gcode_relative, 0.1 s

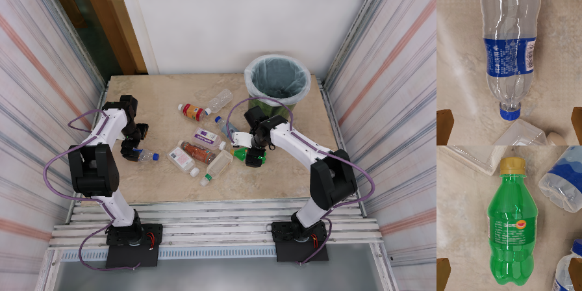R 298 -145 105, 19 13 -97, 97 -18 16, 92. L 322 308 104, 0 0 -100, 99 -16 0, 91. Camera -161 -1 969, 49 -1 -87, -2 -100 0

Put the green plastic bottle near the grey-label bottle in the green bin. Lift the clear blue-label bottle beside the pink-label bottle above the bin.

T1 G91 G1 X2.6 Y1.2 Z-17.4 A-0.1 B0.2 C0.0 S92.5
T2 G91 G1 X-0.1 Y1.0 Z-17.2 A0.0 B0.0 C-0.3 S91.6
